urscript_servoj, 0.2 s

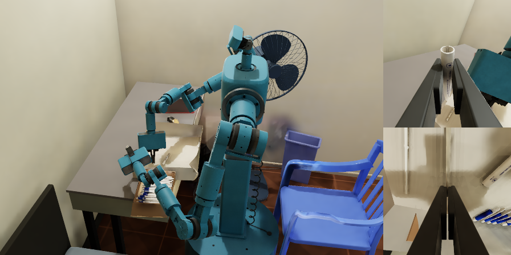R joints 151 -101 16 64 64 -80 -41, 441 18 40, -7 30 -95, -94 -33 -4, 1. L joints -102 -64 142 -109 -48 15 7, 531 114 177, 49 -86 -14, -82 -51 27, 9. Camera 36 1492 1290, 11 -82 -56, -99 -13 0
servoj([2.6288, -1.7708, 0.2829, 1.1172, 1.1212, -1.4038, -0.7107]) # right
rq_move(251) # right
servoj([-1.7841, -1.1200, 2.4714, -1.9079, -0.8455, 0.2578, 0.1197]) # left
rq_move(223) # left

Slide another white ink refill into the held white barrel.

servoj([2.6621, -1.7337, 0.3523, 1.2427, 1.1158, -1.4271, -0.6140]) # right
rq_move(255) # right
rq_move(255) # left
